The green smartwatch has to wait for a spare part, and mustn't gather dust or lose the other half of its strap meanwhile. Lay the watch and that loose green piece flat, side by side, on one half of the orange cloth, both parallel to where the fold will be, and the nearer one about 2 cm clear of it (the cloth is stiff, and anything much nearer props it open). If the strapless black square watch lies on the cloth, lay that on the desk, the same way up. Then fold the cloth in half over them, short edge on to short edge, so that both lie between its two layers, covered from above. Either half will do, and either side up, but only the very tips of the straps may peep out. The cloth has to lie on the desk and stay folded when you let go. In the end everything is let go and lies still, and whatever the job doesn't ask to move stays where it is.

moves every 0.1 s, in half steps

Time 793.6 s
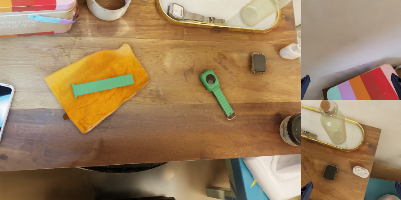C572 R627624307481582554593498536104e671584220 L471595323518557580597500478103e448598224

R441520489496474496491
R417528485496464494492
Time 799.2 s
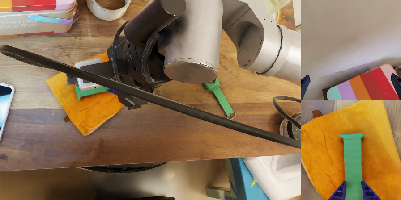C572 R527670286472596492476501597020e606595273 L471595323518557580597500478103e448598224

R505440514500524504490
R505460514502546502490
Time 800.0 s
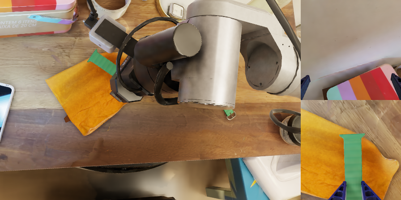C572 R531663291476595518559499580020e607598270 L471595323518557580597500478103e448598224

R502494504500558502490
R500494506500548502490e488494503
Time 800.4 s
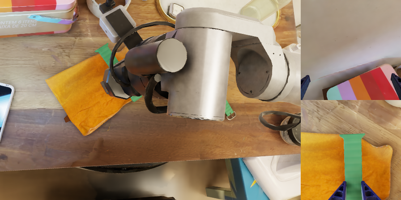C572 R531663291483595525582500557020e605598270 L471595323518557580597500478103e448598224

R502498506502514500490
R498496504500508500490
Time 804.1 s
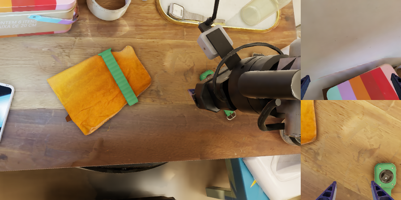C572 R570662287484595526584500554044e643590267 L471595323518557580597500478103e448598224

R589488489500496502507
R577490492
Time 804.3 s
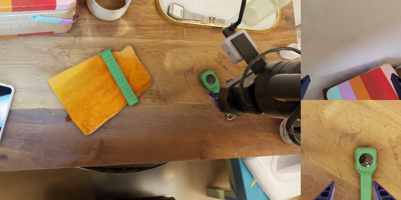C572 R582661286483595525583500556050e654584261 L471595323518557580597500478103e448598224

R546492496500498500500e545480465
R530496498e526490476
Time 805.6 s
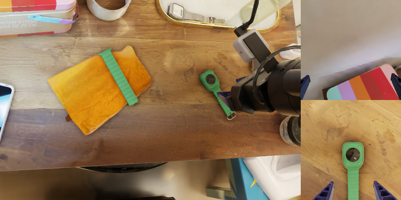C572 R586662287483595525583500556051e658583258 L471595323518557580597500478103e448598224

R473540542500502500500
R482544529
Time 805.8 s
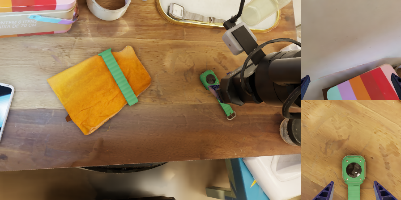C572 R583667292483595525583500556051e654586260 L471595323518557580597500478103e448598224

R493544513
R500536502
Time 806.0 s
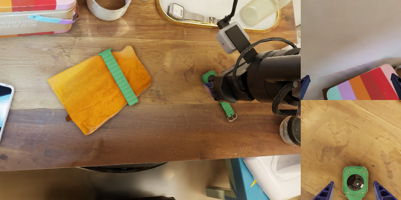C572 R582670293483595525583500556051e653588260 L471595323518557580597500478103e448598224

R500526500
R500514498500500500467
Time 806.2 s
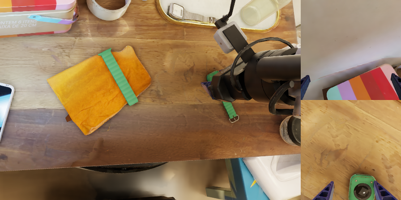C572 R582671294482595526583500556051e652588260 L471595323518557580597500478103e448598224

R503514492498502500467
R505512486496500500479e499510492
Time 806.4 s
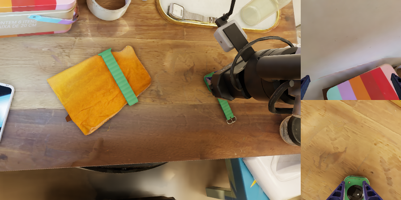C572 R581671295482594527583500556022e652589260 L471595323518557580597500478103e448598224

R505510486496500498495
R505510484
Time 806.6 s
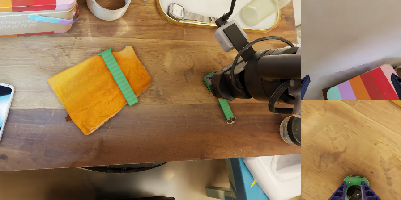C572 R582671295482595527583500556020e652589259 L471595323518557580597500478103e448598224

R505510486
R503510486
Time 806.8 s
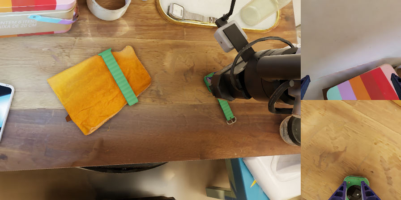C572 R582671295482595527583500556020e652589259 L471595323518557580597500478103e448598224

R503510486
R505510486
R505510486
R503510486
R503510486
R505510488
R505510488
R505510486
R505510486
R505510488
R503510488
R505510486
R505510486
R505500484496500498509
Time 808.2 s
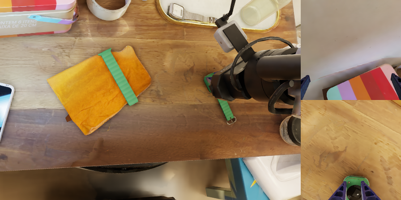C572 R582671294482595527583500556021e652589259 L471595323518557580597500478103e448598224

R507490483496500498509
R509476485498500500523
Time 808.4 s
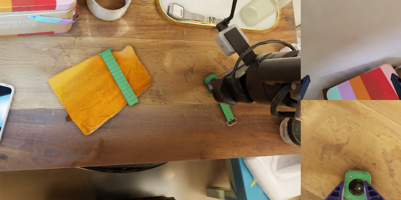C572 R583670292483595525583500556031e653588259 L471595323518557580597500478103e448598224

R507464490500500500518
R504470494502500500517
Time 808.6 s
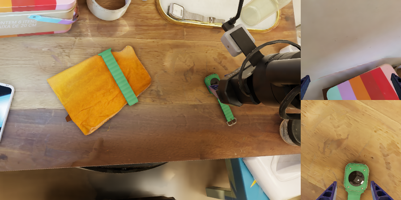C572 R583667291483595525583500556044e654587259 L471595323518557580597500478103e448598224

R502478496502500500509
R504490498500500500505
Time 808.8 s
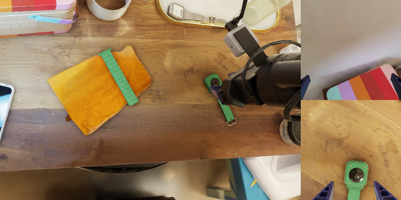C572 R584665290483595525583500556052e655586259 L471595323518557580597500478103e448598224

R500496500
hold
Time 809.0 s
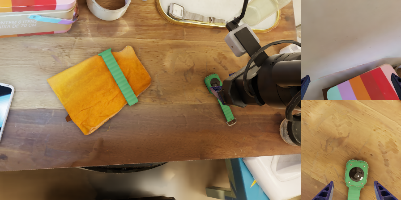C572 R584665290483595525583500556052e655586259 L471595323518557580597500478103e448598224

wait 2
R502512504500510500500
R504524506500518500500
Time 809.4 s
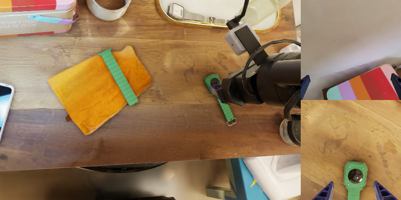C572 R584665291483595526584500554052e655586259 L471595323518557580597500478103e448598224

R506536502500516500500
R504542500500512498500
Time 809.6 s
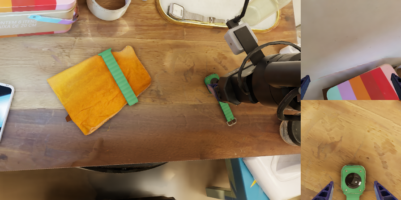C572 R584669292485595528588500548052e654589258 L471595323518557580597500478103e448598224

R502534496498508498500
R500524496
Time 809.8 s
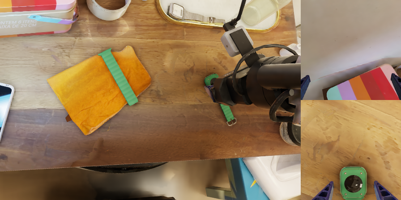C572 R584672292486595528589500546052e653590257 L471595323518557580597500478103e448598224

R502514498500500500466
R500508498500500500466
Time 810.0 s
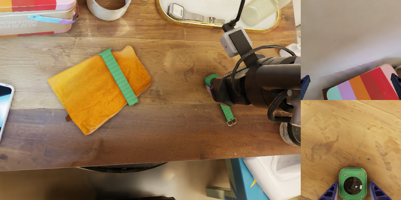C572 R584673292486595528589500546037e653591257 L471595323518557580597500478103e448598224

R500504498500500500478
R500502498500500500486
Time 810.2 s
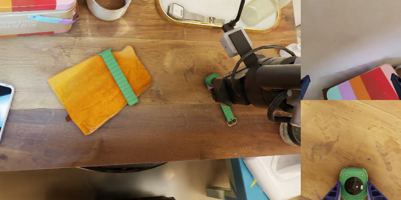C572 R584673292486595528589500546033e653591257 L471595323518557580597500478103e448598224

R500502498500500500486
R500502498500500500486
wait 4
R500484498
R500464498
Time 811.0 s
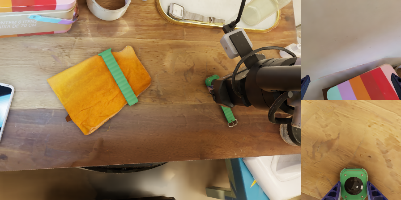C572 R585672291486595527589500545033e653591257 L471595323518557580597500478103e448598224

R475442508
R449432516502498500490
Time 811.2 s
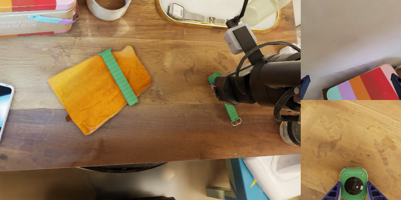C572 R582666291487595527589499545033e651590260 L471595323518557580597500478103e448598224

R410454523502494502490
R392482528502494502490
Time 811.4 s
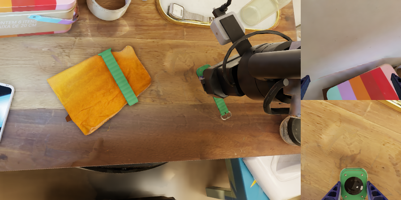C572 R575662293486595527588500547033e646590264 L471595323518557580597500478103e448598224

R388496525
R392498526500496500490
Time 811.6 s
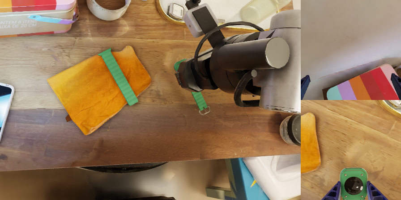C572 R560662296485595527588501548033e632593270 L471595323518557580597500478103e448598224

R394496528
R398496526500496498490
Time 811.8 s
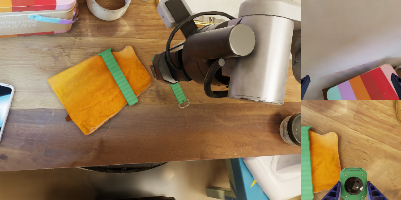C572 R549662298484595527587501549033e622594273 L471595323518557580597500478103e448598224

R414498521
R430498519500498500490
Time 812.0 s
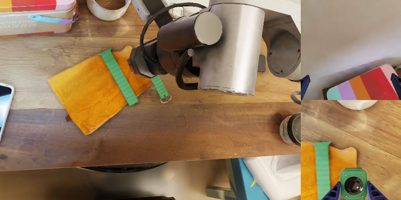C572 R541662300484595526586500550033e613593274 L471595323518557580597500478103e448598224

R453498512
R467498507
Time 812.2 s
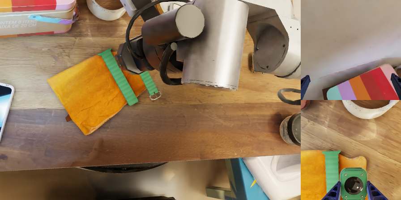C572 R537662301484595526586500550033e609593275 L471595323518557580597500478103e448598224

R486498505
R494496502
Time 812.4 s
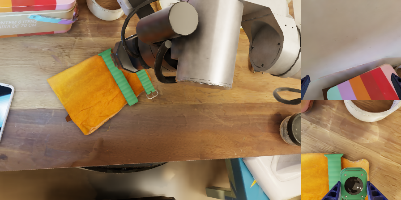C572 R536662302484595526586500550033e608593275 L471595323518557580597500478103e448598224

hold
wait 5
R500516502500494500490
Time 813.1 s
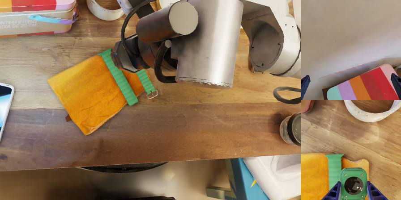C572 R536662302484595526586500550033e608593275 L471595323518557580597500478103e448598224

R502532504500490500490
R506546504
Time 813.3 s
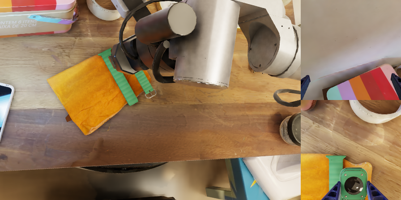C572 R535665302483595526584501554033e608594274 L471595323518557580597500478103e448598224

R508548505500498498490
R506538500
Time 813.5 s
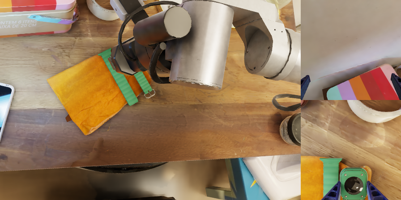C572 R536670302483595525584500555033e608595273 L471595323518557580597500478103e448598224

R504526498
R502514500502500500514
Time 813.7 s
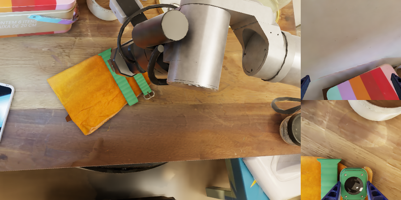C572 R536671303483595526584500555034e608595273 L471595323518557580597500478103e448598224

R502506500500500500510
R502504498500500500507e502494504
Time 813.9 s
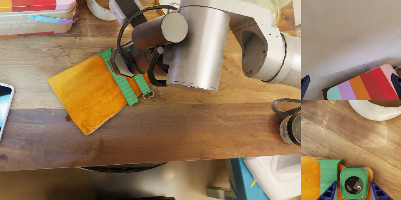C572 R535672302483595526583500555043e608595273 L471595323518557580597500478103e448598224

hold
R504502502
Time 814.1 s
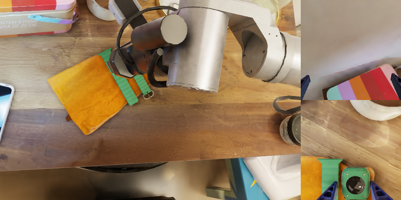C572 R535672302483595526583500555043e608595273 L471595323518557580597500478103e448598224

R504502502
hold
hold
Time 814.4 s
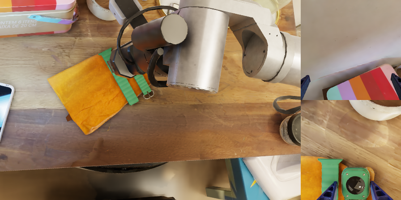C572 R536672302483595526583500555043e608595273 L471595323518557580597500478103e448598224

hold
hold
hold
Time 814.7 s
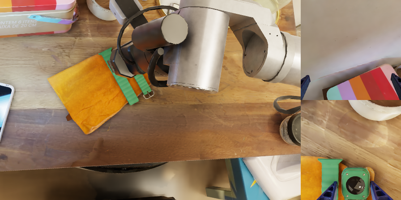C572 R536672302483595526583500555043e608595273 L471595323518557580597500478103e448598224

R498480498
R496462496
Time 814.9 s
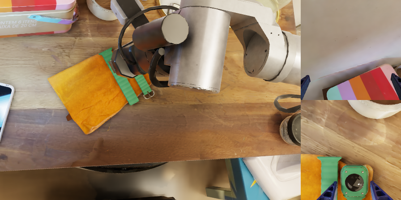C572 R536670302484595526584500555043e608594274 L471595323518557580597500478103e448598224

R464452471499502510495
R438456447501504518495
